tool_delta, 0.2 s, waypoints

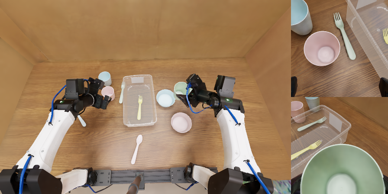R 175 579 309, -62 55 57, 65 -5 76, 76. L -234 644 311, 27 79 55, 92 -4 -40, 93. Camera 814, -1 90 43, 100 1 0

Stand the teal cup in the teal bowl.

R466574487473496525460 L495472531516493486501
